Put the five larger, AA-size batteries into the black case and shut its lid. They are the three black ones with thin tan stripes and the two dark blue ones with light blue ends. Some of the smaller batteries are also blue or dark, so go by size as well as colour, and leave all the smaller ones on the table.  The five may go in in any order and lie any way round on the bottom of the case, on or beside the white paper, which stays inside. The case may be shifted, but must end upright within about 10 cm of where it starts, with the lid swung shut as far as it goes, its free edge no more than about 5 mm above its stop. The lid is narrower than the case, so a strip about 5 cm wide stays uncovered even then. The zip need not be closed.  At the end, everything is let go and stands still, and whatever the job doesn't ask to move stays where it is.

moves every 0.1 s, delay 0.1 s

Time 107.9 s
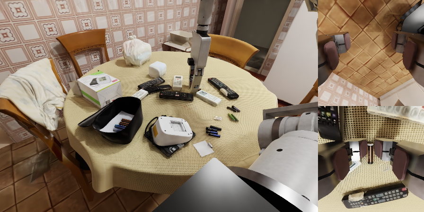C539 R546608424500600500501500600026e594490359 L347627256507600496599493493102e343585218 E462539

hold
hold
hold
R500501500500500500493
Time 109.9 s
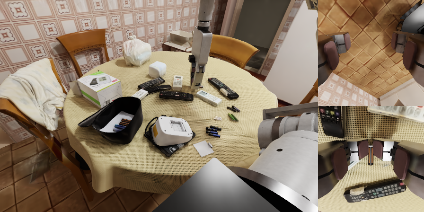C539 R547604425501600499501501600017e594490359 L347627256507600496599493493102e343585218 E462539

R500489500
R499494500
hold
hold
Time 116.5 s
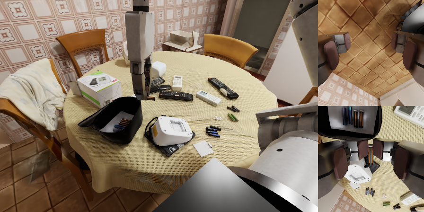C539 R485583369497599487524513596017e557480341 L347627256507600496599493493102e343585218 E462539

R490500490
R490500491
R489500491500501500500
R490500491499502500500
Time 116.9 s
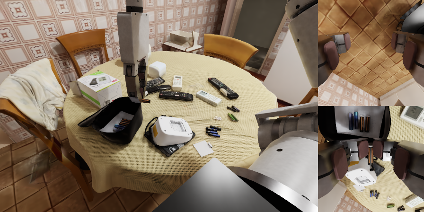C539 R481583365497599486526514596017e554480340 L347627256507600496599493493102e343585218 E462539

R491500491
R490500491499502500500
R489500491
R489500491
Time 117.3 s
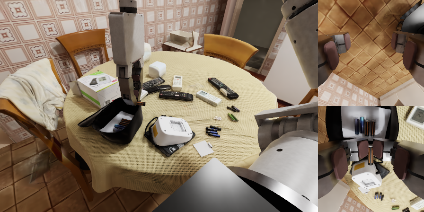C539 R476583362497599485528515595017e552481339 L347627256507600496599493493102e343585218 E462539

R489500490500502500500
R490500490
R490501490499501500500
R490501491499502500500
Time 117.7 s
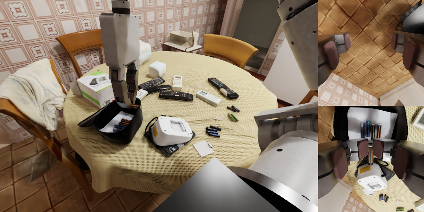C539 R472583357496599485529516594017e549481337 L347627256507600496599493493102e343585218 E462539

R491500492
R492500493
R493500494499501500500
R494500494
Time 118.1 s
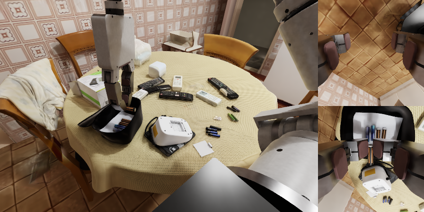C539 R468583354496599484530516594017e546482336 L347627256507600496599493493102e343585218 E462539

R494500495
R494500495500501500500
R495501496
R496500496499501500500
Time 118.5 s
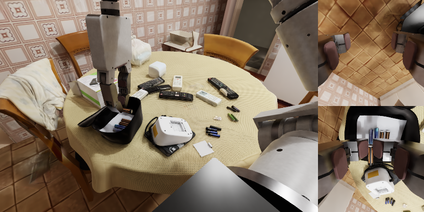C539 R466583352496599483531517594017e544482336 L347627256507600496599493493102e343585218 E462539

R497500497
R496500497
R497500497
R497500498500502500500
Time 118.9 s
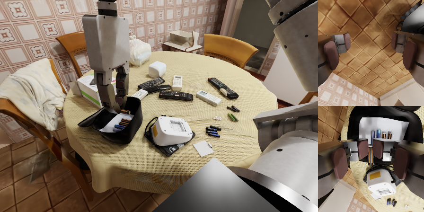C539 R464583351495598483531518593017e543483336 L347627256507600496599493493102e343585218 E462539

R497500498
R498500498
R498500498
R498500498
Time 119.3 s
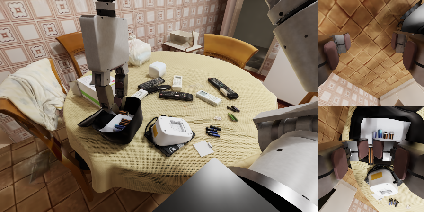C539 R463583350495598483533518593017e543483335 L347627256507600496599493493102e343585218 E462539

R498500498
R498500498
R498500498
R498500499
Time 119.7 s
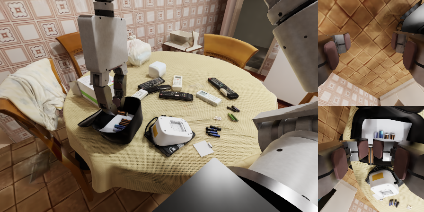C539 R463583349495598483533518593017e542483335 L347627256507600496599493493102e343585218 E462539

R498500499
R499500498
R498500498
R498500498
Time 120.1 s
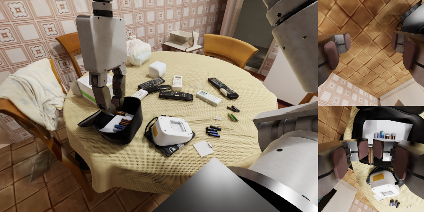C539 R462583348495598483533518593017e542483335 L347627256507600496599493493102e343585218 E462539

R499500499
hold
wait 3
R499506498
R499511496
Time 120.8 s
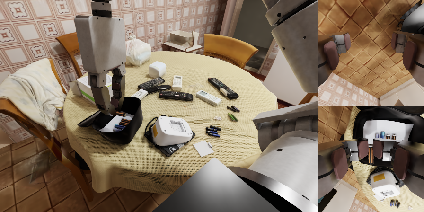C539 R461583348495598483533518593017e541483335 L347627256507600496599493493102e343585218 E462539

R500508497
R499508497
R498511496
R499513497
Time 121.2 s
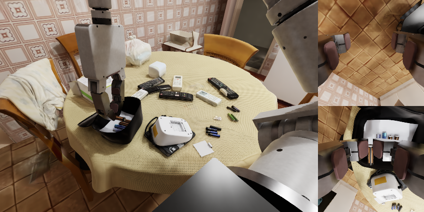C539 R461587347495598483533518593017e541483334 L347627256507600496599493493102e343585218 E462539

R500513499
R501513500
R501513500
R500513500
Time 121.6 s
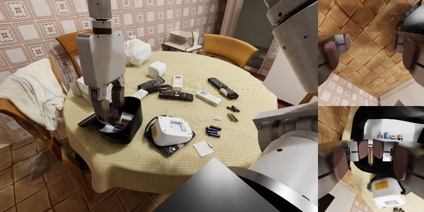C539 R460592345495598483533518593017e542483335 L347627256507600496599493493102e343585218 E462539

R500513500
R501513500
R501513500
R501513500
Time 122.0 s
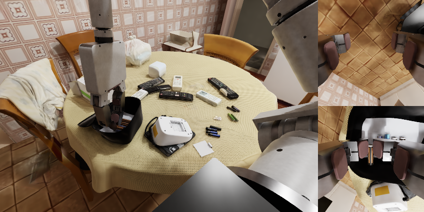C539 R460598345495598483533518593017e542483335 L347627256507600496599493493102e343585218 E462539

R501513500
R501510500
R501506500
R500502500499501500522
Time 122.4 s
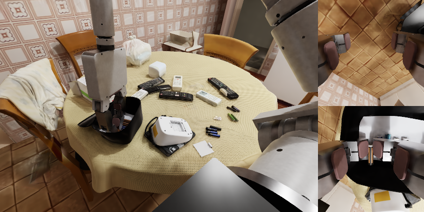C539 R460602345495598482533518593017e542484336 L347627256507600496599493493102e343585218 E462539

R500500500499501500522
R501495502500500500506
R501489503
R501486503
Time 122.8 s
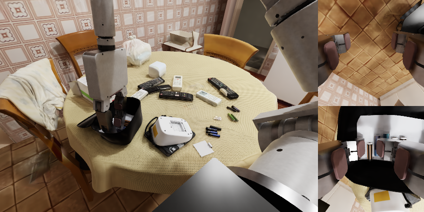C539 R460602346495598482534519592032e542484337 L347627256507600496599493493102e343585218 E462539

R500486503500500500508
R500486503500500500506
R500487503
R501486502500500501511
